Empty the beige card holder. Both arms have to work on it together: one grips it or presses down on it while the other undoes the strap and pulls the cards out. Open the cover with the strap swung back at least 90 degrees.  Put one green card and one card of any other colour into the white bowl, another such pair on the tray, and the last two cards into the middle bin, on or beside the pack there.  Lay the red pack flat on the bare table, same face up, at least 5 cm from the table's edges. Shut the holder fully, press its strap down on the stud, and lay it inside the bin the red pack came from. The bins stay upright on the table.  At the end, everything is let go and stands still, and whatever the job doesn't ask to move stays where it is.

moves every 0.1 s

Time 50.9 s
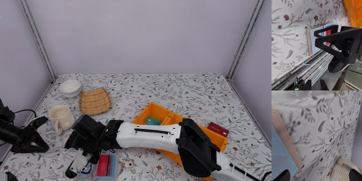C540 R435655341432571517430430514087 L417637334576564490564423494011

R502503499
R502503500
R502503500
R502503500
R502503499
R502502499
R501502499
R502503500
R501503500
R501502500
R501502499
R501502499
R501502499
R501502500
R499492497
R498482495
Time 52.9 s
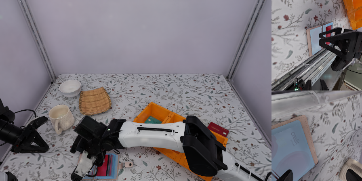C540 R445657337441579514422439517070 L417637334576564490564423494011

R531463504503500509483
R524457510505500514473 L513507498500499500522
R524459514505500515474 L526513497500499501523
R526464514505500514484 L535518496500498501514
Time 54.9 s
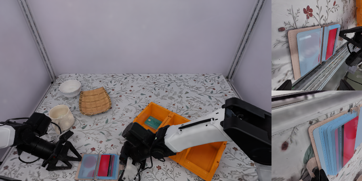C540 R481663334441579514423439519000 L441652328575566492566425501069

R489467510505498511500 L500501509505499502500
R488467510505499511500 L499501508504499502500
R488468510505499511500 L499502508504499502500
R489470509505499511500 L498502508504499502500
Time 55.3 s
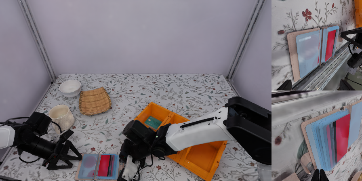C540 R479659336437576515426435517000 L441652329575566493566425501069

R491478507504499508500 L498502506503499502500
R495490503502499505500 L499501504
R498500500 L499501502
R500504499
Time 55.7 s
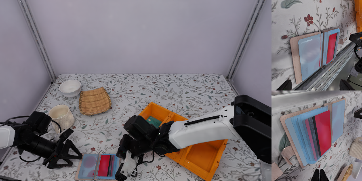C540 R477654337432571517430430514000 L441653330574567495567426499069

R501504499
R501504499
R501504500
R501504500
R501504500
R501504499
R501504500
R501504500
R501504500
R501504500
R501504500
R501503500
R501504499
R501503500
R501503500
R501502500
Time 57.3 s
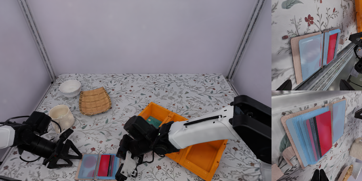C540 R477655337432572517430430514000 L441653331574567496567426499069

hold
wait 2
R492505500 L506502500500500508505
R484509500 L511504501500501516505
R480512500 L515505503501501523508
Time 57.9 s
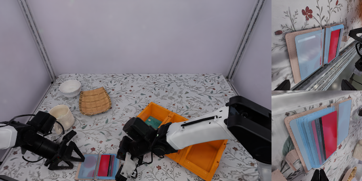C540 R477659338434573516428432515000 L444653328569572491572431497075

R476507501 L513505511503497527505
R483502500501501501500 L510509514503494529507
R488501499 L507512514503493531505
R496507497501500499500 L505512513503492531508
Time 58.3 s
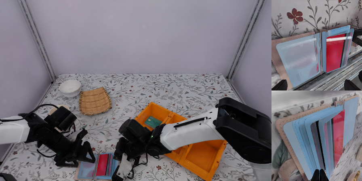C540 R474661338434574516428432515000 L450655329548587490587451492083

R499510497500500498500 L503511513504492529505
R501511497500500497500 L499508511504492522500
R501511497500500497500 L495509510504493516500
R501511497500500497500 L493509508503494511500
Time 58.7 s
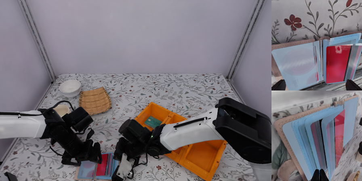C540 R474661338434574516428432515000 L453657330531595493595468493087

R501511497500500497500 L494510507503495508500
R501511497500500497500 L497507507503497506500
R501510497500500497500 L499507506503498504500
R501511497500500497500 L499508506503498503500
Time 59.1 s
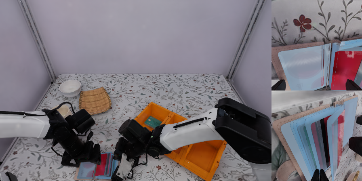C540 R474661338434573516428432515000 L452660330526596493596474495087

R502510497500501497500 L499507506503498502500
R502510497500500497500 L499505507503498501500
R502511497500501496500 L499504506503499501500
R503510497499501496500 L498504505503499501500
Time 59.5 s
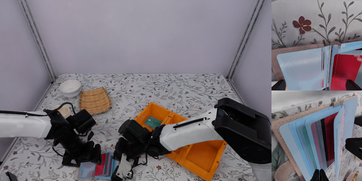C540 R473661338433573516429431515000 L452660331526596494596474495087

R503510497499501496500 L498504504503499501500
R504510497499501496500 L498504504503499501500
R504510497499501496500 L498504503
R505510497499500496500 L498503502
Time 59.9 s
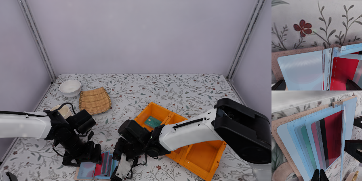C540 R473661339433573516429431515000 L452661331526596495596474495087

R505510497499500496500 L498502502
R505510497499500496500 L499501501
R505510497499500496500 L499501501
R505510497499500496500
R505510497499500496500 L498501501
R505510497499500496500
R505510497499500496500
R505510497499500496500 L500499500
R506510496499500496500 L501498500
R507510496499500496500 L502495500
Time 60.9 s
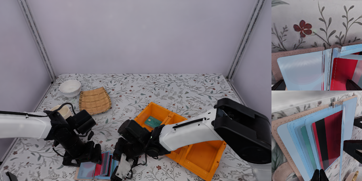C540 R473661339433573516429431515000 L452661332526596496596474496087

R508510496499500496500 L502492501
R508510496499500496500 L503490501
R508510496499500496500 L503487501500500499500
R508510496499500496500 L504486501
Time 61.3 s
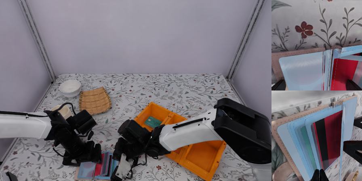C540 R473661339433573516429431515000 L452661332525597497597475496087

R508511496499500496500 L505484500499500496500
R508510496499500496500 L507481500499501494500
R508510496499500496500 L508480500499501493500
R508510496499500496500 L508481499499501493500
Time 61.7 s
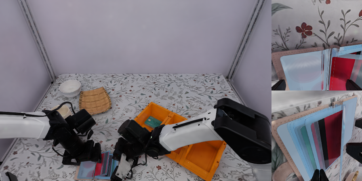C540 R473661339433573516429431515000 L452660332526597498597474496087

R508510496499500496500 L508484498498501494500
R508511496499500496500 L507486498498501495500
R508511496499500496500 L506487498498501495500
R508511496499500496500 L506487498498501495500
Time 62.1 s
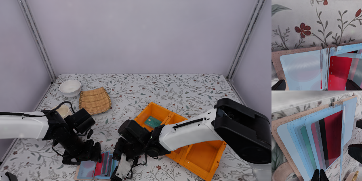C540 R473661339433573516429431515000 L452659332527596499596473496087

R508510496499500496500 L506487498498501495500
R508510496499500496500 L506488499498501496500
R508510496499500496500 L504492500498501497500
R508511496499500496500 L502497500
